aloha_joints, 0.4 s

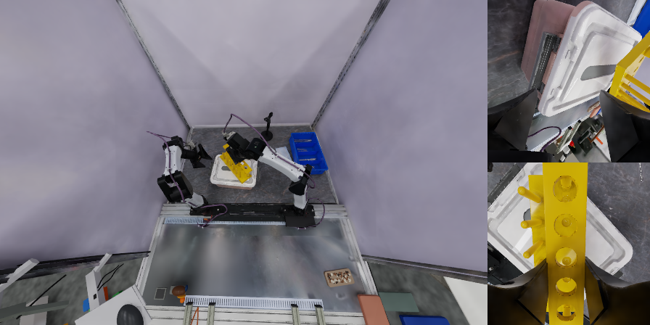R joints 61 111 124 -65 13 18, 246 86 278, 48 43 -77, 64 -77 -3, 39. L joints 21 88 77 -76 41 -3, 264 283 202, 28 -60 -75, 29 -69 66, 76. Camera -164 12 955, 49 4 -87, 1 -100 -4
[0.360, 1.530, 1.338, -1.320, 0.717, -0.061, 0.89, 1.058, 1.931, 2.158, -1.134, 0.228, 0.311, 0.45]

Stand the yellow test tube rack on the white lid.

[0.446, 1.679, 1.304, -1.424, 0.913, 0.482, 0.90, 1.063, 1.979, 2.104, -1.073, 0.247, 0.323, 0.00]
